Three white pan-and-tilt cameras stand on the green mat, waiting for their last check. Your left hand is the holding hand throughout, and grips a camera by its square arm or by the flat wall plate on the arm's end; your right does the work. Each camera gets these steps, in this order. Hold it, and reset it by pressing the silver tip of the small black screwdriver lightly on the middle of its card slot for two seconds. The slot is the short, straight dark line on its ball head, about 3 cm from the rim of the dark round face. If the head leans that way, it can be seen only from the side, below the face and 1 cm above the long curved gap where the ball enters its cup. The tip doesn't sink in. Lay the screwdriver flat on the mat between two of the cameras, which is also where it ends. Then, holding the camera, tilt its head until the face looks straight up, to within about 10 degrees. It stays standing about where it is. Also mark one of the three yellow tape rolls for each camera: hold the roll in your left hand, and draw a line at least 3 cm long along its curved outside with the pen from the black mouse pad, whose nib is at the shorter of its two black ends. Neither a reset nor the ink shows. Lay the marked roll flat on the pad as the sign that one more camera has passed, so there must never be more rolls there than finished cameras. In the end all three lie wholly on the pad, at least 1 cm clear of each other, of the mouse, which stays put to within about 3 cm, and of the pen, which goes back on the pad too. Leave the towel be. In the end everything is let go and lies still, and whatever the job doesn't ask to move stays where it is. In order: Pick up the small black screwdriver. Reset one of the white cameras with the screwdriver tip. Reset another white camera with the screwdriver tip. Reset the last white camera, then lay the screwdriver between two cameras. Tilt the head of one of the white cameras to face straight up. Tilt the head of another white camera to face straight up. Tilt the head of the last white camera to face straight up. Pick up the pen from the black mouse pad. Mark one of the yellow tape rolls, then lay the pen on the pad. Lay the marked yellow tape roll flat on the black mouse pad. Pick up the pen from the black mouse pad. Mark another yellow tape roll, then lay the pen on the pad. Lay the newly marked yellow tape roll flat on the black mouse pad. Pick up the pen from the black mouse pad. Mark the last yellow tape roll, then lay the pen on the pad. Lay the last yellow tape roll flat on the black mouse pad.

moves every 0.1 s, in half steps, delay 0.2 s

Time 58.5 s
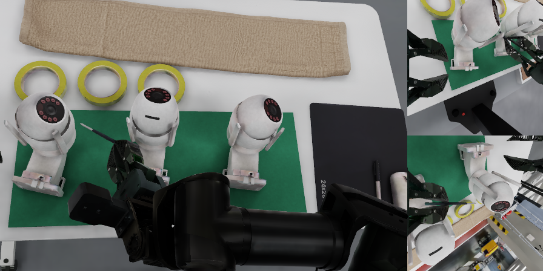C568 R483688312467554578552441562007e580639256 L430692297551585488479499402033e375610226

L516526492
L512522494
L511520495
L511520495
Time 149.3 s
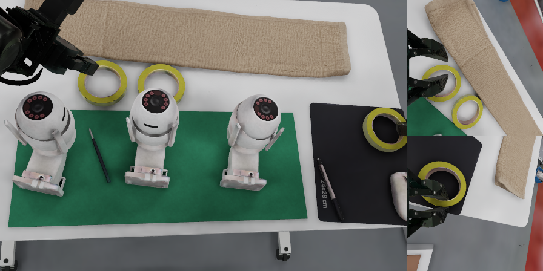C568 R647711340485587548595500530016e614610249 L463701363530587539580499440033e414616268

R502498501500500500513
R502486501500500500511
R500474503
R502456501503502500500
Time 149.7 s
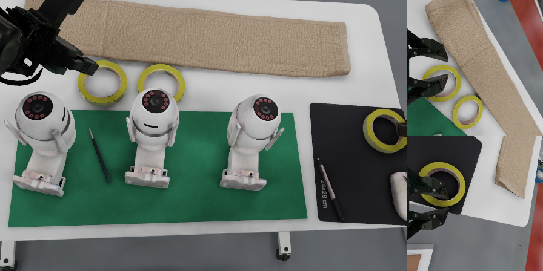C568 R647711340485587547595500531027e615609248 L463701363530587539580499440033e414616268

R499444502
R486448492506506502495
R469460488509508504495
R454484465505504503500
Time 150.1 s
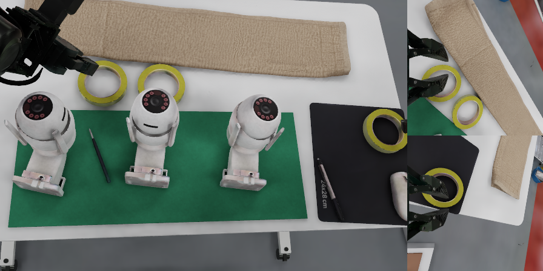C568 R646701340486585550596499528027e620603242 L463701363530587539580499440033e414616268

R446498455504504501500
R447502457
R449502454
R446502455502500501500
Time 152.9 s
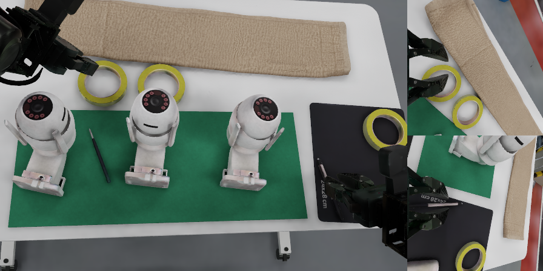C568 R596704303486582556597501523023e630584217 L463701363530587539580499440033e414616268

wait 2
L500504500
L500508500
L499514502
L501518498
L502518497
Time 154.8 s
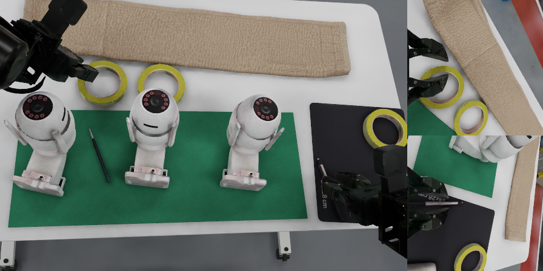C568 R597708305486582556597500525023e629588219 L462709364530587539580500440033e417619268

R498514499 L504508498
R498512499 L502506497
R498512499 L503502500
R498512499 L504502498
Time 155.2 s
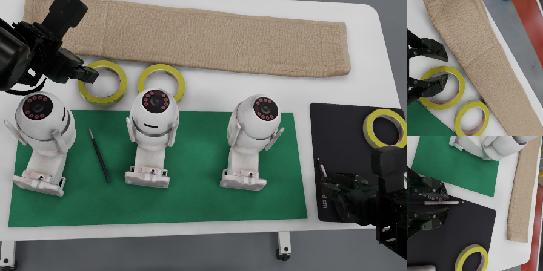C568 R597710305486582556597500525023e629589220 L462710364530587539580500440033e418619268

R497510498 L504502498
R498508499
R498508499
R498506499
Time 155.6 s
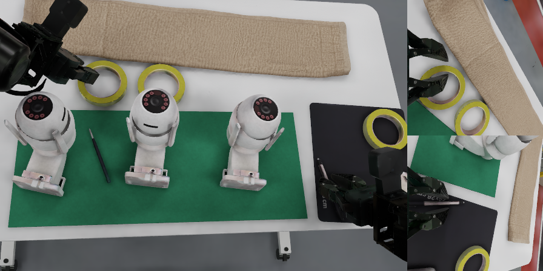C568 R597712305486582556597500525023e629590220 L462711363530587539580500440033e418620268

R500500500
hold
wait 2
R500500500500500500477 L500500500500500500466
R500500500500500500477 L500500500500500500466
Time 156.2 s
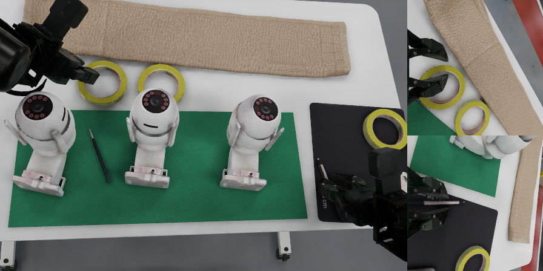C568 R597712305486582556597500525023e629590220 L463711363530587539580500440033e418620268

R506502502501502498484 L500500500500500500475
R507502500501502498492 L499500502500500500484
R503502500500500500492 L499500502500500500484
R500502497500500500492 L499500502500500500484
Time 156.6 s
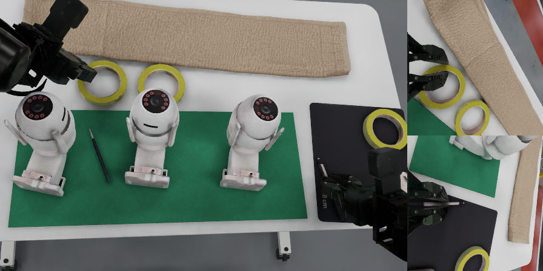C568 R597712305486582556597500525009e629590220 L463711363530587539580499440016e418620268

hold
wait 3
R500486497 L500482500
R500472497 L500466500
R486446500500498500492 L509434504
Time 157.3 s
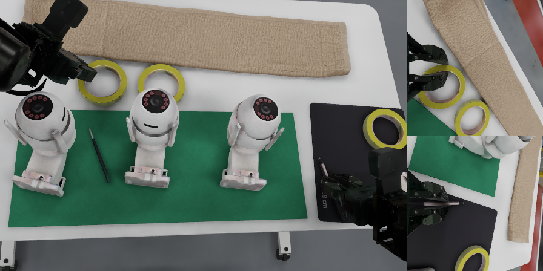C568 R597712304486582556597500525009e629589220 L463710363530587538580499439016e417619268

R472428502 L518414505501502498490
R457432499502494501492 L530410509
R449448493502492501492 L531420508503504500490
R444454492502494501492 L535428505501506498490
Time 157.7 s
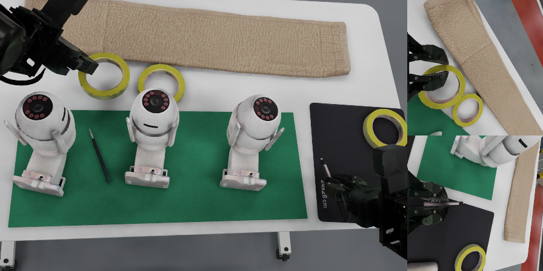C568 R593702302486583554596499526009e630584217 L466696363531587538579499439016e415615269

R462468495 L525450506
R455472495502494501492 L528452505
R442474486500492500492 L533448499500504500490
R426468484500490500492 L549430503501508498490
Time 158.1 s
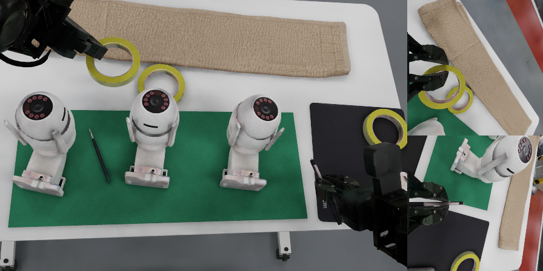C568 R585696299485583553595499530008e630581215 L470687363531587537578499437016e416610272

R450476491500494500492 L531448505e518486513
R445474495500494503492 L526462501e514492508
R437472492500492503492 L525470496498502499490
R421466491500488503492 L530464496501504498490
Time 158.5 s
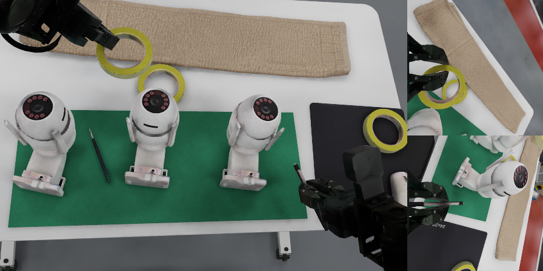C568 R575692295483584551594498534008e630581215 L477677364533587536576499435016e419607274

R448476497502492501492 L519472501
R445474505502492501492 L518476498500504500490
R435470505500492500492 L523470495
R417462510502488504492 L530464496500506500490
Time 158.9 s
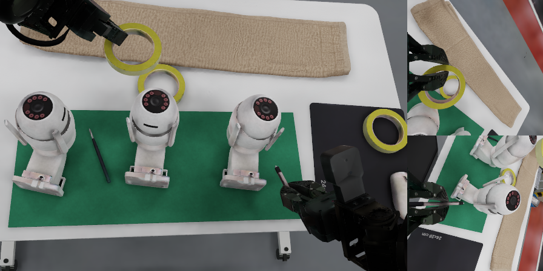C568 R564689293481585549592498539008e630584218 L482672363534587536574499433016e421605275

R444472510502490504492 L518476498
R448472515500492503492 L519480494500504500490
R440466519500492500492 L524482487500504500490
R424458527503488502492 L535472488501506498490e503474507
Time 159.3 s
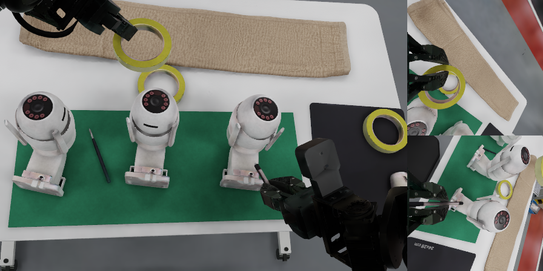C568 R553684293478586546590499545008e629588224 L486667362535587534572499431016e423601277

R448470522503492502492 L522480493e497472505
R454468526502494504493 L511486495502504501490
R450462533500492503493 L514488488500506503490
R439452545503492502493 L526482484500508500490
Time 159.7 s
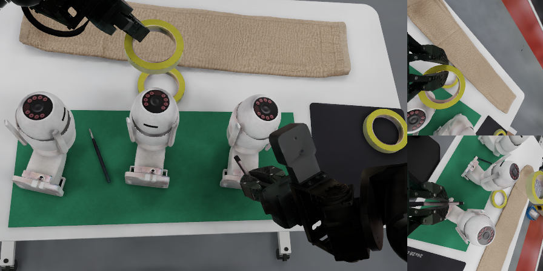C568 R542679296475586544587500550008e626594232 L491663360537587533570498428016e424598278

R458466532503494502493e482532536 L520486489500506500490
R460464533503494502493e480530535 L518492488500506500490
R456462538500496503493 L522494483500508500490
R447452548502494504493 L527492480500508500490e498480503
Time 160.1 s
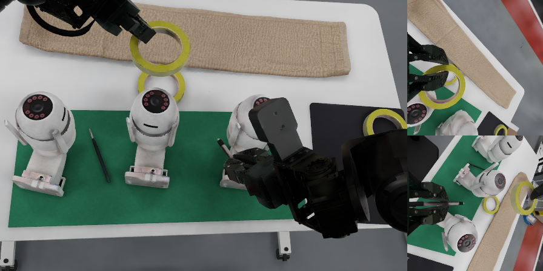C568 R534673302473586543584499554008e622599241 L495661358538587532566499425016e424597278

R461462538503496502493 L518494486e496478502
R467468533503496502493 L505494493502504501490
R470470528 L505498493502504501490
R470470528502498504493 L509498491
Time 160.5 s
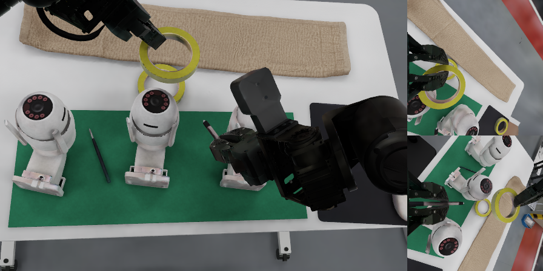C568 R527667309471586543583500556008e617603249 L499660355539587530563499423016e424595278

R474476523 L507498493500504500490
R480480518502498501493 L509498491
R485482514 L506498495
R485486511 L506498495500502500490e499484502
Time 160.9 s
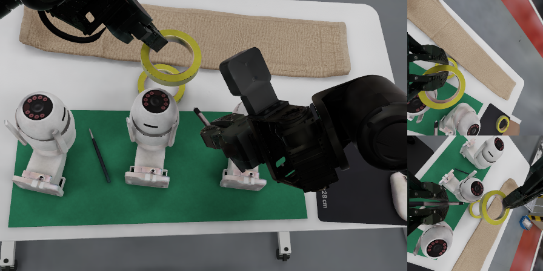C568 R523663313470585543582500557008e613603254 L500660353540587530561499421016e424594278

R487488511500498503493 L509498494e497482500
R486486510 L502498497500502503490
R489486512 L502500494502504501490
R487484511502498501493 L506500492
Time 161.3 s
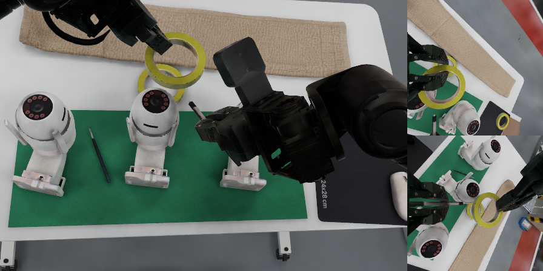C568 R521662315469585542581501558008e612603257 L502659352540587529560499420016e424592279

R491490506 L503500495
R494492505
R496496502
R496496502
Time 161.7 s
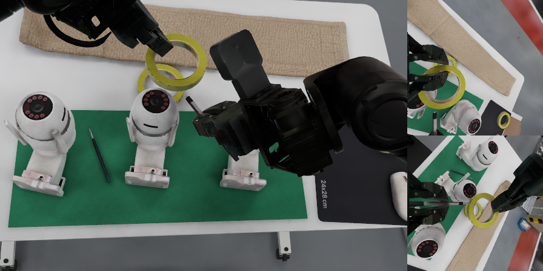C568 R520660316469585542581501559008e611603258 L503659351540587529559500419016e424592279

R497496500
R497496500
R497496500
R497496500
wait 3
R497498505
R494498513503502500493
R494500515
R497502515501502498493
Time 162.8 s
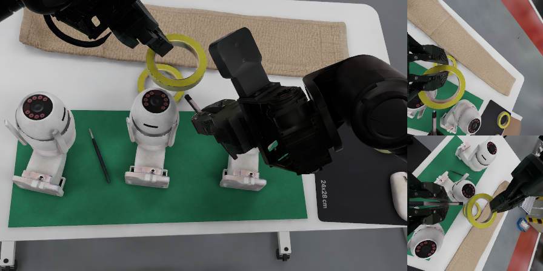C568 R518659317468584543581500558008e610603259 L503659351540587529559500419016e424592279

R501502513
R503502510501496498493
R511502513501488498493
R520500517500484500493
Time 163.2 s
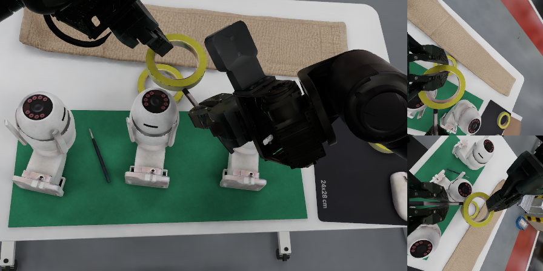C568 R518659319468584544581500559008e609603260 L503659351540587529559500419016e424592279

R530496524500480500493
R535496527501476498493
R534494531501474498493
R533494533501474498493
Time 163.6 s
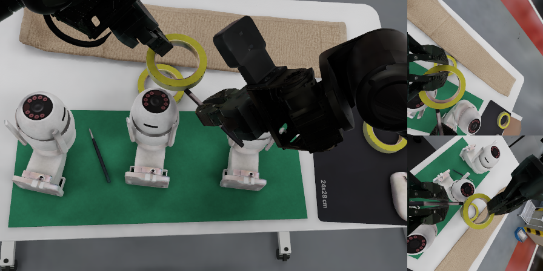C568 R521660321461585536569501572008e610601259 L503659351540587529559500419016e424592279

R531492536503476500493
R531492539503476500493
R530494544504476498493
R528496544504476498493
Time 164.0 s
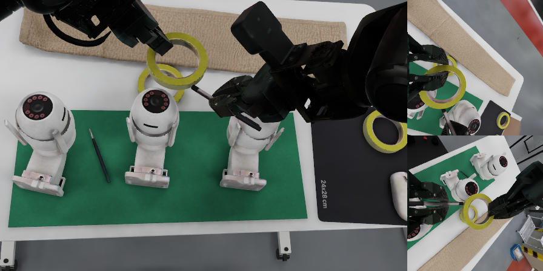C568 R525659325453585525552503586008e611598259 L502659352540587530559500419016e424592278

R524496546504474498493 L502502497
R526496550504476498493 L503502495
R521496539505488496493 L505502493
R515496535507492497492 L505502493
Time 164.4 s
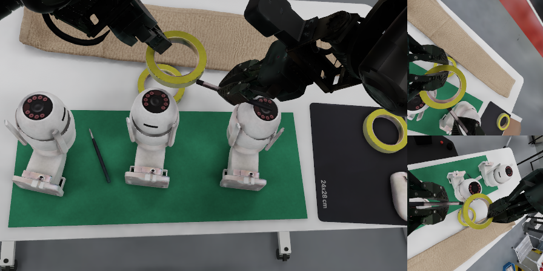C568 R528659330448585513533505594009e611595260 L502659352540587530560500420016e424592278

R508496530504486501492 L506502495
R507496532503486500492 L506500495
R508494530504490498492 L506500495
R504494525504490501492 L507500493
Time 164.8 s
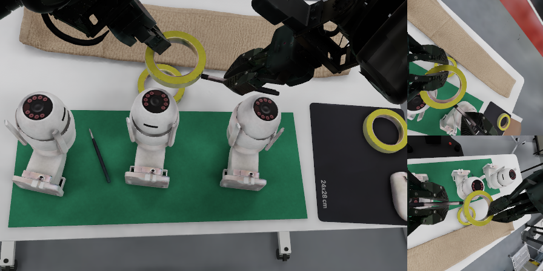C568 R530659334448585509524504597009e610594262 L502659352540587530560500420016e423592278

R503496524504490501492 L508500496
R503496527503488500492 L508500496
R501494523503492500492 L508500496
R500496514 L507500497
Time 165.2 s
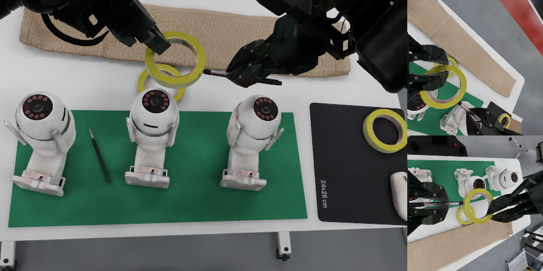C568 R531659338447585504515504599009e608593264 L502659352540587529559500420016e423592278

R497496510 L507500497
R497496508 L507500497
R497496508 L507498497
R497494508 L507498497
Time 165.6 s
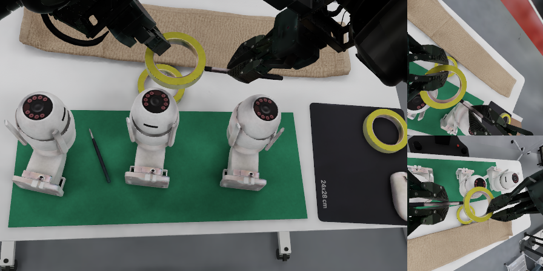C568 R532659338447585504515504599009e608593264 L502659352540587529559500420016e423592278

R497496508 L507498497
R497496508 L507498497
R497496508 L507498497
R509496509503502500492 L507498497
R517496510503504500492 L507498497
R541502519504512501492 L507498497
R557510523502520501492 L499500504
R570522522499528502492 L493498510
R571526524499532502492 L493498510
R556522515499526502492 L495498507
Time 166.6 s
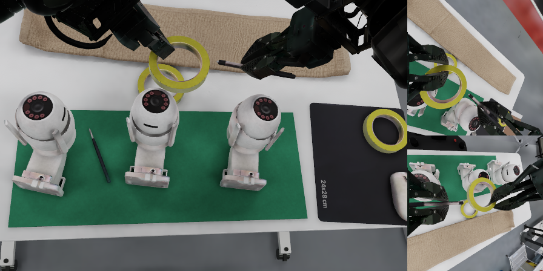C568 R541660343447584512527502596009e611593261 L503660350541587528558499419016e424592279

R555528502499526502492 L497498505
R561534494499528502492 L498498503
R560536488498526499492
R555536480500524500492e526516457
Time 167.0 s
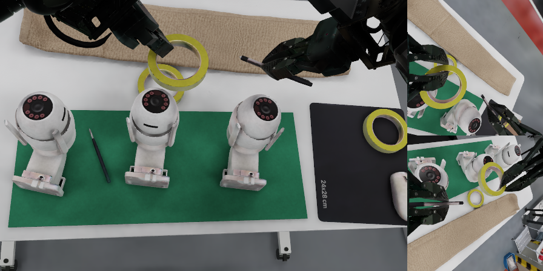C568 R552666344450583523545503589009e615595255 L503659351540587529559499419016e424592279

R554540472500526500492e529516449
R563548466498528499492
R539530476497516500492
R541530477500516500492
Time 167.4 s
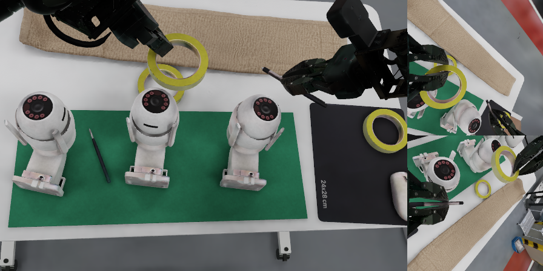C568 R563673340455583532560502580009e620596246 L503659351540587529559500419016e424592279

R546534476502524501492
R563546463498528499492
R542530476498516499492
R540530472498516499492
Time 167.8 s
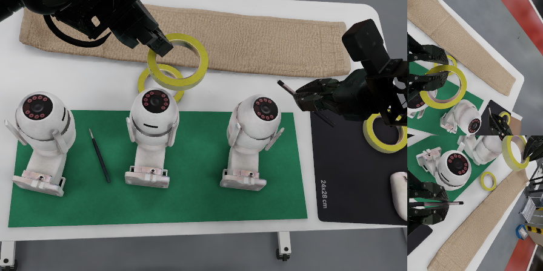C568 R572679336459583539572502570009e624595239 L503659351540587529559500419016e424592279

R543536467500522500492
R558548453498526499492
R539534466498516499492
R533532460497516498492
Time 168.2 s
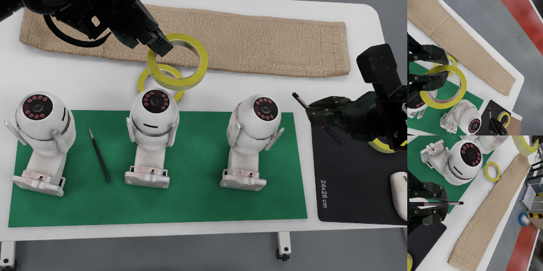C568 R580684331465582545581502559009e626593232 L503659351540587529559500419016e424592279

R532534454500522500492
R542546437498524499492
R531534453497516498492
R525530451497514498492
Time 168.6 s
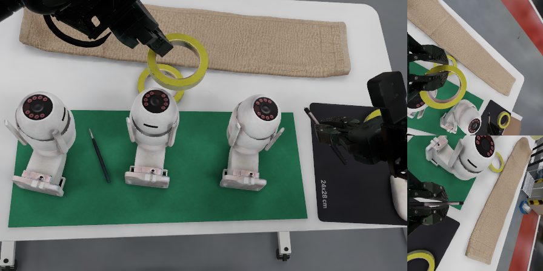C568 R586690324472581551588501547008e628589226 L503659351540587529559500419016e424592279

R525530447500520500492
R535544427498524499492
R524532449497514498492
R520538455496512499492
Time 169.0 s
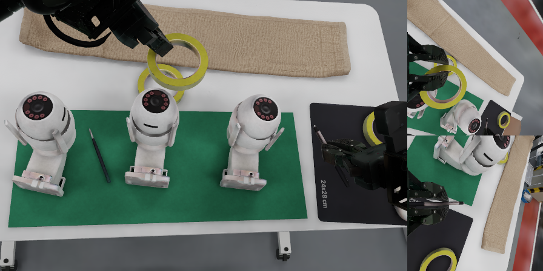C568 R592696313480581554594501534008e629586220 L503659351540587529559500419016e424592279

R519540462500514500492
R520550451497512498492
R513530468497508498492
R505526482
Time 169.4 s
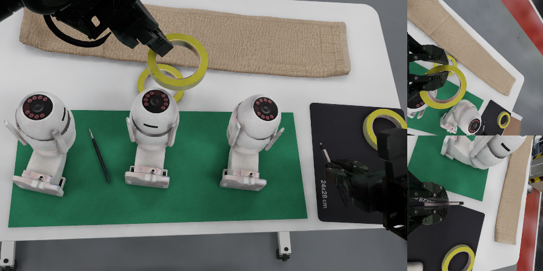C568 R595702307484581556596501527008e630585218 L503659351540587529559500419016e424592279

R504528488
R506534487498502499492
R507528490
R504522491
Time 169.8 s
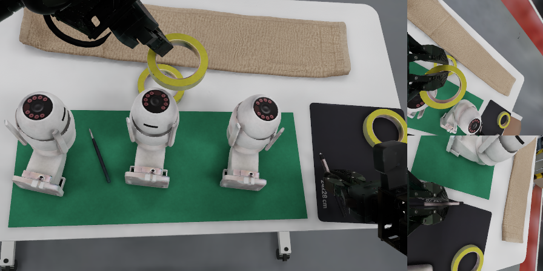C568 R595707305485581556597501525008e629587219 L503659351540587529559500419016e424592279

R504516491
R505516493
R505518496
R503520495
